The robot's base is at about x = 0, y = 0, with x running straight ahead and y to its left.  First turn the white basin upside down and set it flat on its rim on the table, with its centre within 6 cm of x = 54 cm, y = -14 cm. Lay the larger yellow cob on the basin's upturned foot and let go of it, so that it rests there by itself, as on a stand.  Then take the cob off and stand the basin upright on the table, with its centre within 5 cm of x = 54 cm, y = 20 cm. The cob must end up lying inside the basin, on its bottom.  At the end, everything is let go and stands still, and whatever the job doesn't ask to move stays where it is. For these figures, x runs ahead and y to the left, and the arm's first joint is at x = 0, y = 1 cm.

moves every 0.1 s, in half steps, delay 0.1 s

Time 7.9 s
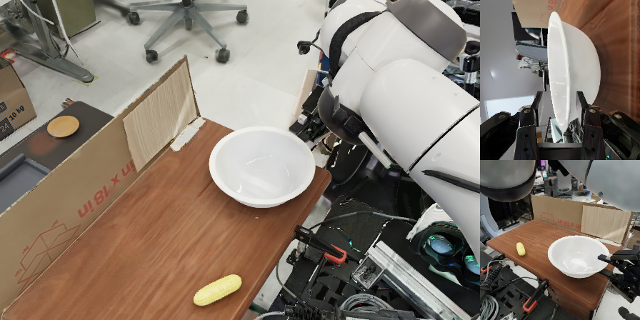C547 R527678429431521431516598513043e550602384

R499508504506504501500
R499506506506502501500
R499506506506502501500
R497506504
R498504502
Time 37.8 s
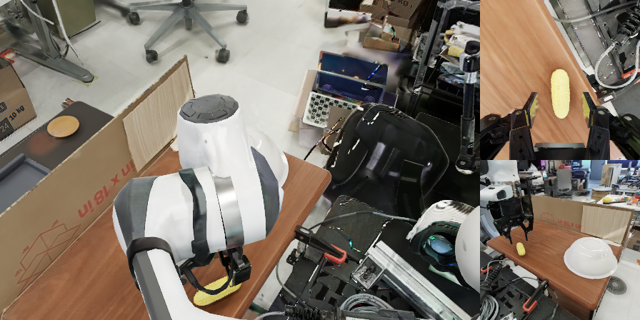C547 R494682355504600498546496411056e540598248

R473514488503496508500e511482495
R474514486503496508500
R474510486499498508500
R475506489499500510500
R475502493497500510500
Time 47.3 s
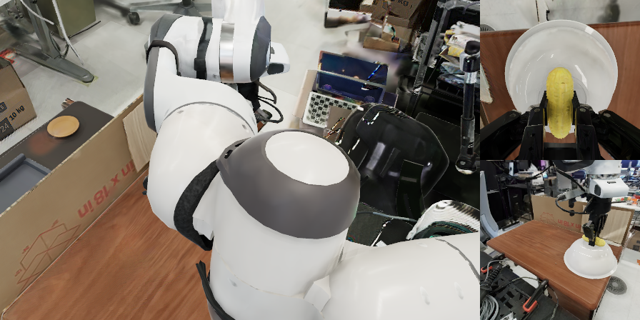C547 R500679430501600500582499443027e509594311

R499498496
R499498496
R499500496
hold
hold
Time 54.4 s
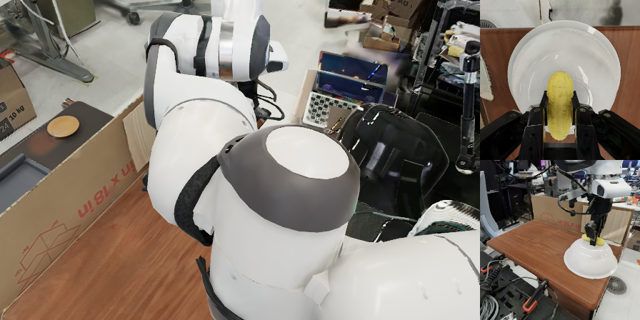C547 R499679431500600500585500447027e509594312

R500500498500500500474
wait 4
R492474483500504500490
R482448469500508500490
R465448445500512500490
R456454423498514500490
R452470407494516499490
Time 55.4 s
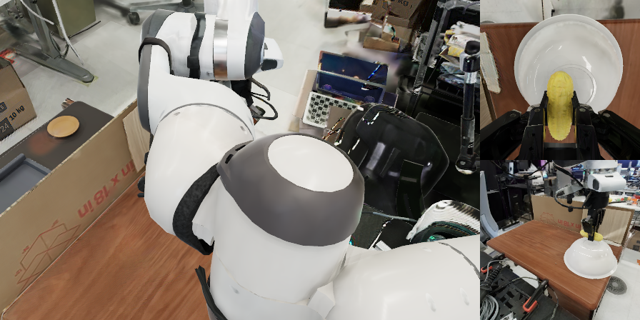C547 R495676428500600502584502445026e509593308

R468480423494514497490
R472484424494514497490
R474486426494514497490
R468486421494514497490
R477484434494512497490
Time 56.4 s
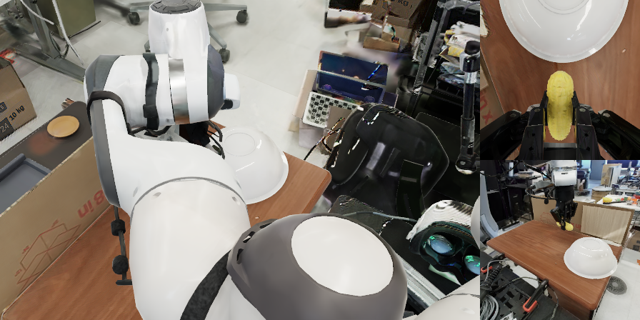C547 R477675402500600502577501436026e513593288

R493554465496510497490
R495574475496510497490
R500564488498510498490
R500556498502508498490
R499546504502506500490
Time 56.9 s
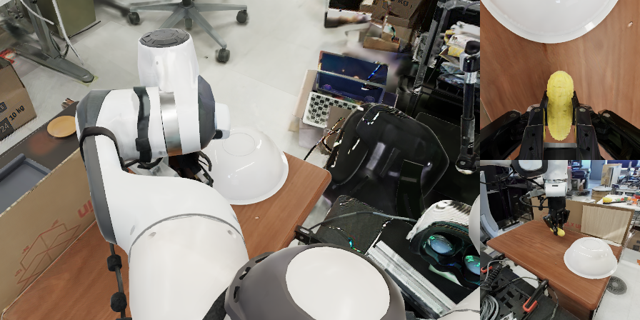C547 R474685394501600499575499434026e514596283

R499542506
R499536506
R501532508e494500513
R499526510e496494514
R497520510
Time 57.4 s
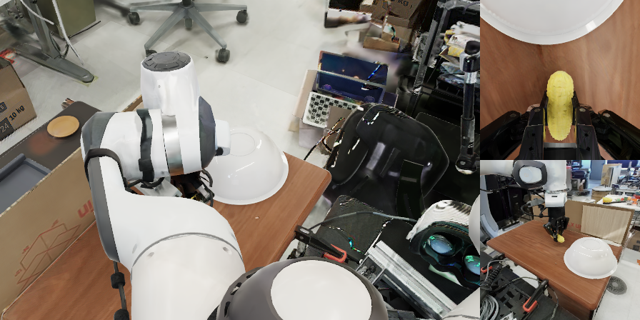C547 R475693394501600500575499433026e513600283

R495516507
R491514505498506502490
R491516505
R491512505
R489508507
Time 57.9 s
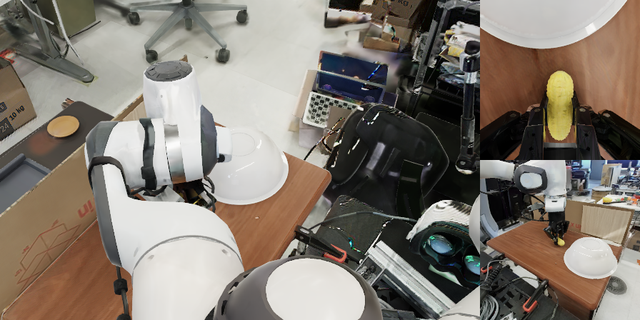C547 R476696394502600501574499433026e513601283

R489502509e496486516
R489500509e496484516
R489500509
R491500505
R492500503
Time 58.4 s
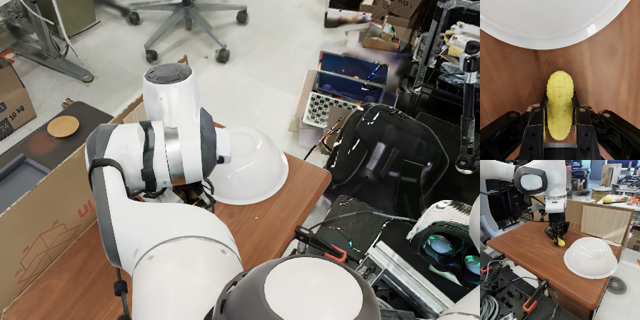C547 R475697395502600501574500432026e513601284

R494500501
R496500497
R498500498
R501500496
R501500496
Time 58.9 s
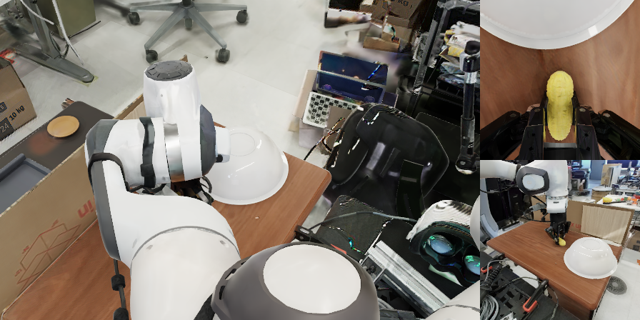C547 R474697395500600500573500431026e512600285

R503500496
hold
hold
hold
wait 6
R502500500500500500540
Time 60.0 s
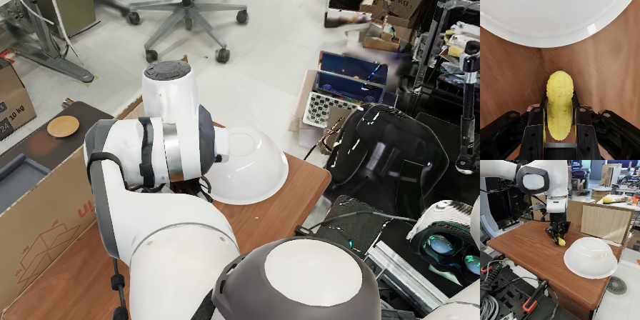C547 R474697395501600500573499431026e512599286

R502500500500500500540
R502500500500500500540
R502498500500500500530
R502496502500500500520
R502496502500500500510
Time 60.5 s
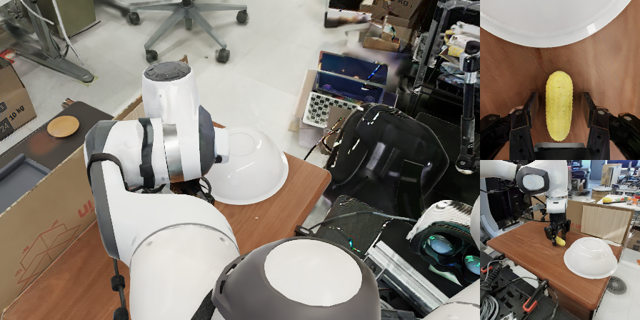C547 R474697395501600500573499432061e512599286

R502496502
hold
hold
hold
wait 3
R500464502500500500518
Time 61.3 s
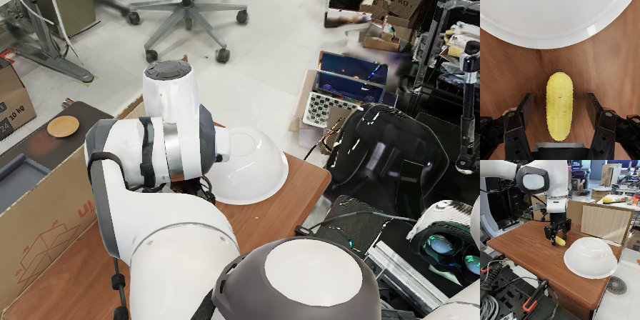C547 R474697395501600500573499431066e512599286

R501428504500500500518
R510428530500504502519
R518446549498510502509
R528470564497512504500
R532506575496514501500
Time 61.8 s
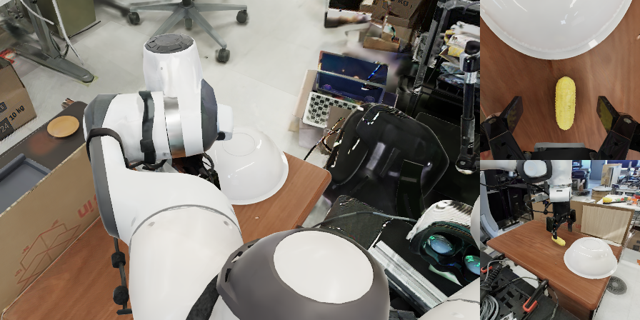C547 R477687401501600502571501430088e512597288

R528528578496514501500
R514534562496508501500
R508548545
R506556533
R517548535
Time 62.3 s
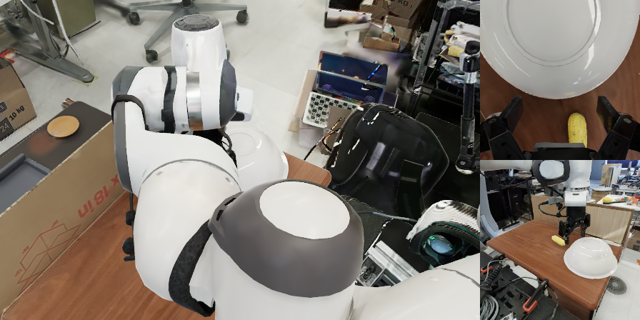C547 R485690414501600500565499424088e509597299

R528536546
R534528549
R534524549
R519522535
R505522523
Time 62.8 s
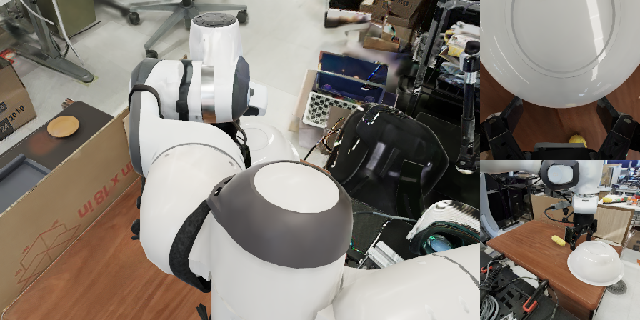C547 R492692420501600498565498424088e508598305

R489492509494506503491
R478462499483514506491
R476430495473524506482
R476404495464530509489
R490404503460534511484
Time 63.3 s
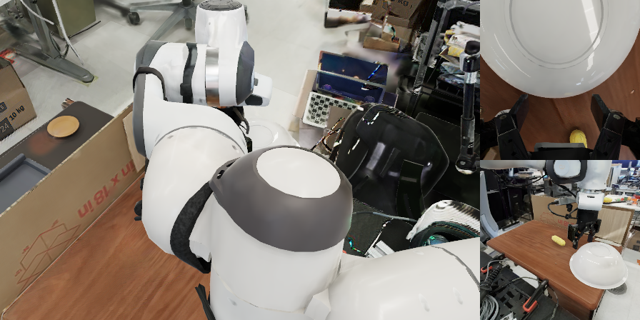C547 R493687420501600491559493420072e509596310

R500414512458536512493
R523440527456536512490
R539464538454536512500
R550486545456534510493
R552500547456534510500
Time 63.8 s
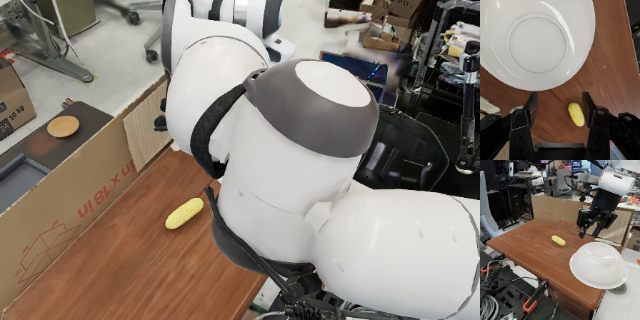C547 R500673425490594469540475412055e512587328

R532506535467524508500
R530506532467524506500
R528504532467524506500
R517504524471520504500
R528504532469522506492
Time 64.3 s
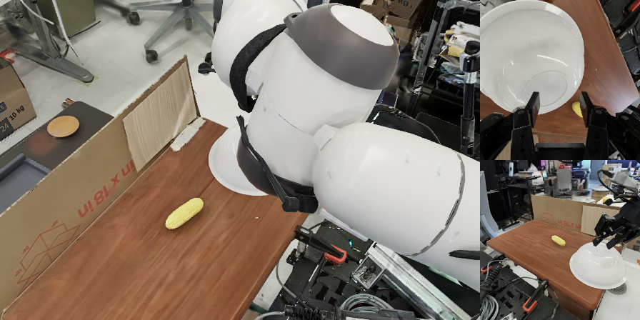C547 R513674433478586453525459412052e520586350

R535504537465524507492
R526504532469520506495
R533506539467522506500
R538508544465524507500
R524512533471520504500
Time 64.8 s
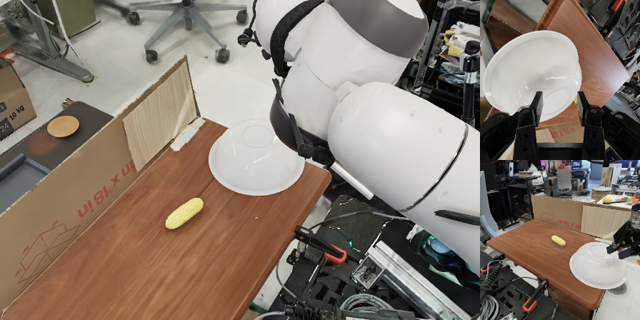C547 R524672440467576443514445418045e532588367

R523522535467522506493
R522530533463526507493
R518544531459530507494
R520554531455532508500
R513560524455532508500
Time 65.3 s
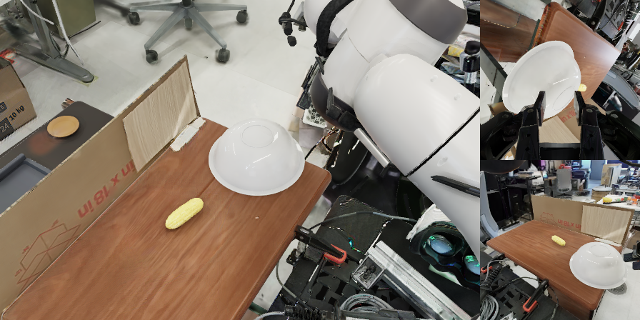C547 R533672447453562438502430429038e547593381

R506564519452532510500
R495568509452530510500
R485570504452530510500
R480574499454530510500
R476576497454530510500
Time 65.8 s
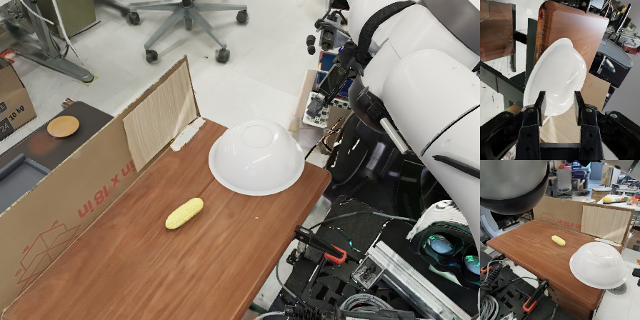C547 R538681451435543437492414450037e563604390

R476574495454532510500
R476574495452532510500
R469568490454532512500
R461562487456532510500
R461550487464524509500
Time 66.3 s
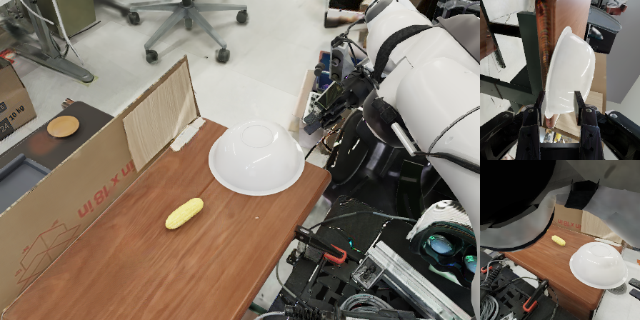C547 R536691451421524444488404476037e571614392

R458538484473518506500e500516498
R458526484481514506500e492502499
R459520486486512502500
R465518487488512500500
R467516488490510499500
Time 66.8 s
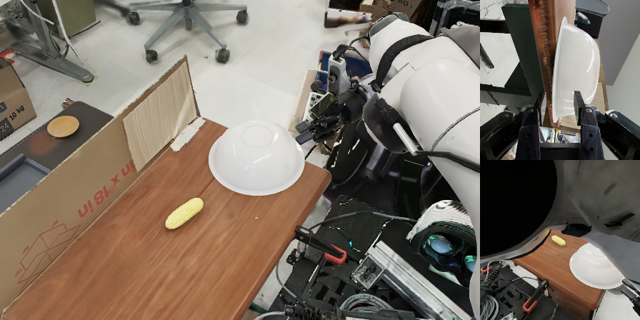C547 R532695449416513448491401489037e572617392

R466518485490510499500
R464520483490510499500
R466522483490510499500
R472522486492508497500
R477522489492508497500
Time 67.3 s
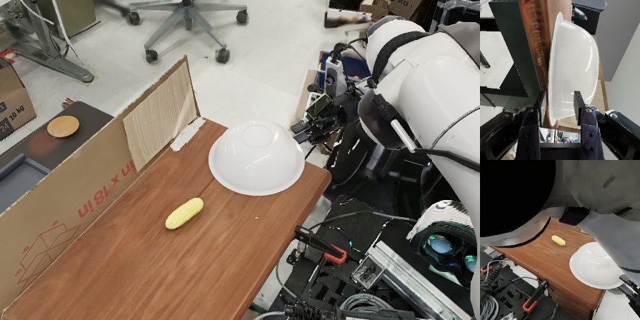C547 R529694447414511450492401492037e570615392

R481520493494508497500
R483520494494506497500
R483520494494506497500
R485518494494504499500
R489514494
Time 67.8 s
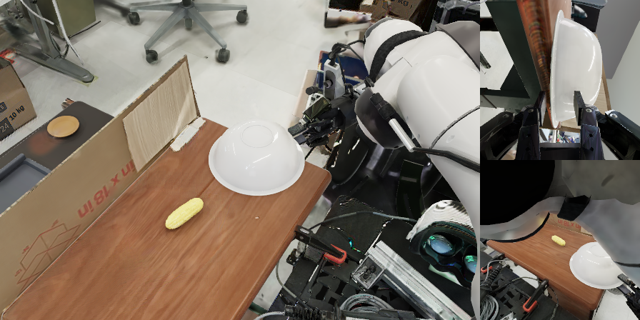C547 R527696446414511451491401494037e568614392

R494508499
R500504502
R499502504
R499500504
hold
hold
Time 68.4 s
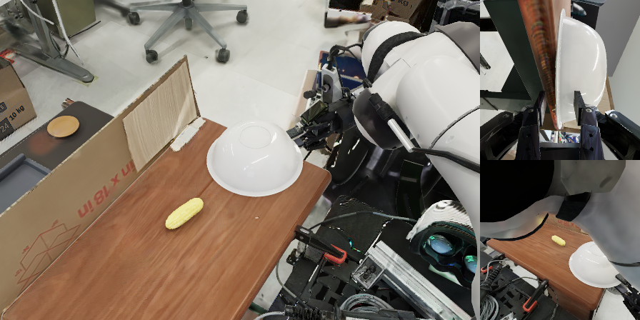C547 R526697446413510452491401495037e568615392

hold
hold
hold
R502502500500500500463
R502502500500500500463
R502502500500500500467
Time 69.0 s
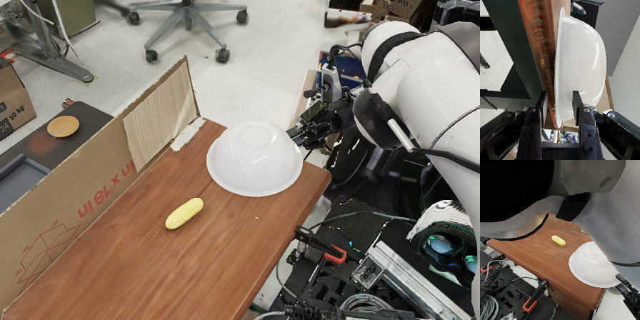C547 R526697446413510452491401495028e568615392

R502502498500500500477
R502502498500500500488
hold
hold
hold
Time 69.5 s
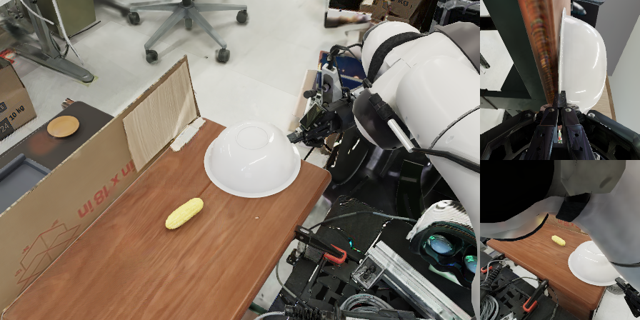C547 R526697446413510452491401495002e567614392

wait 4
R498466498503500494498
R495432495505500491498
R485394488510498483498
R474360480515498478498
R460344464520494468498
R452342451523494463498
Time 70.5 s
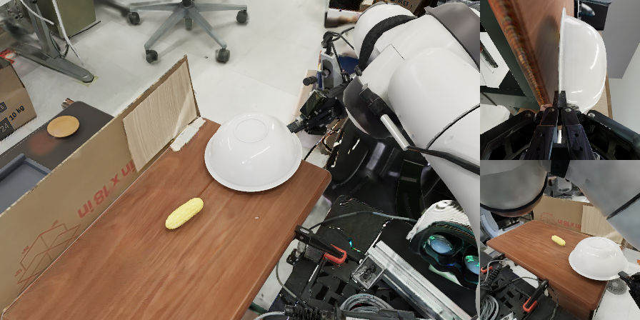C547 R526687447415521451482402490002e560604388

R448354438526496459498
R447366428526498459498
R452382423526502459498
R460394420524504459498
R466406421524508459498
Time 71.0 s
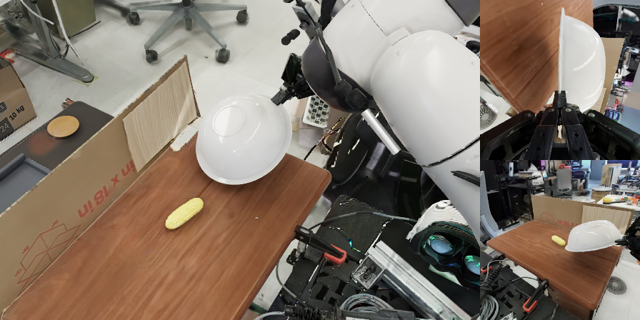C547 R517664442429553454455415471002e542576369

R472412422522510459498
R476420422521512461498
R478424422521512461498
R480430425521512461498
R481434429521512461498
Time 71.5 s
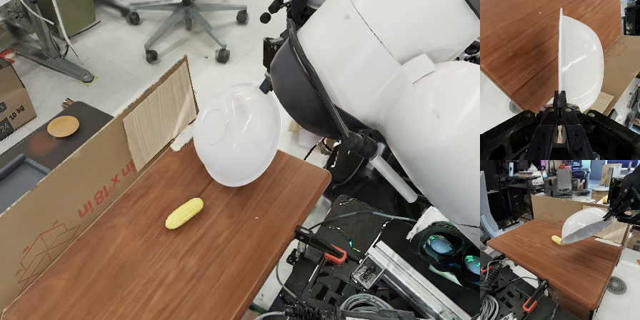C547 R511649432448580470431440461002e532559341

R489456446523492479498
R499478464525470495498
R511496479533436512498e517478476
R521502491541410522498
R521498495549388529498
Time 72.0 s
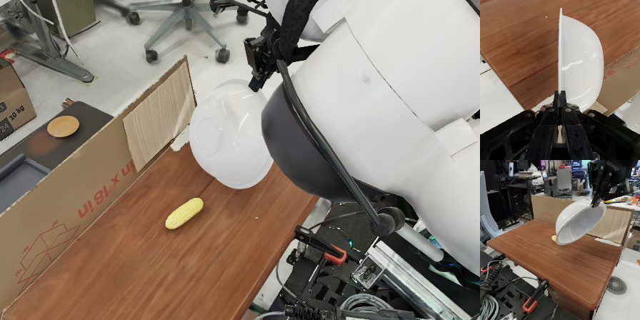C547 R506642425460589480433456440002e529555322

R513494494554376532498
R505492493556366534498
R499490490558362536498e547456510
R496490487557358538498e549456511
R496492487559356538498
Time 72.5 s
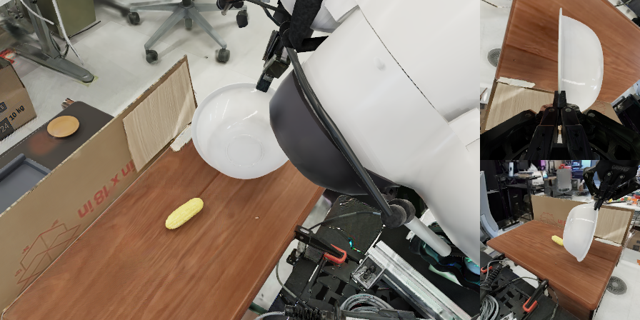C547 R509643426461590481505482402002e531553322

R496494487560358536498
R496496487558358536498
R494494485556362536498
R494492485556364536498e561452514
R494490487539404527498e551462513
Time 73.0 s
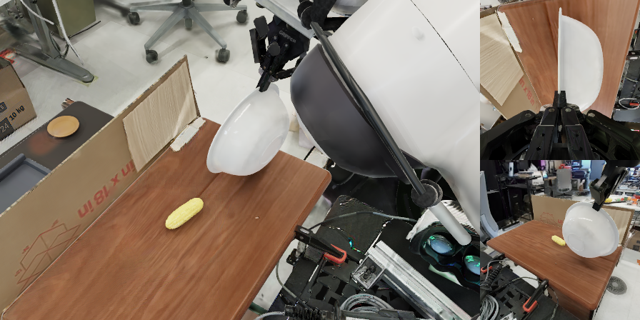C547 R509643426461590481579522442002e535549323

R495492489522442519498
R497494490509470509498
R497498490503482505498
R497498490501488504498
R497498490500490502498
